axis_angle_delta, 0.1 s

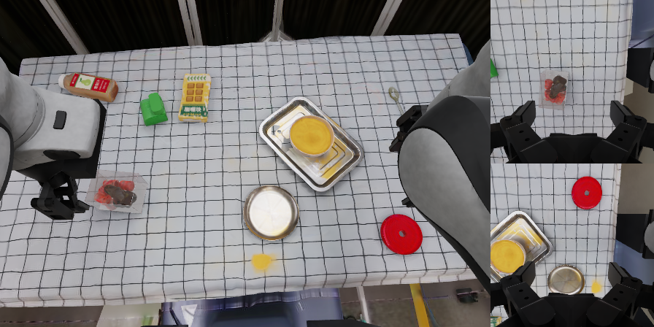R 325 -252 307, -2 -1 -100, -100 -1 2, 85. L 330 251 312, 1 1 -100, -100 1 -1, 85. Camera 158 4 779, 38 -1 -93, -3 -100 0

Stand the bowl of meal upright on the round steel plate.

right position: 0.7 0.1 -0.7; rotation: 0.00 -0.17 0.99 2.3; gripper: 4.5
left position: 0.7 -0.3 -0.5; rotation: 0.00 -0.17 0.99 1.8
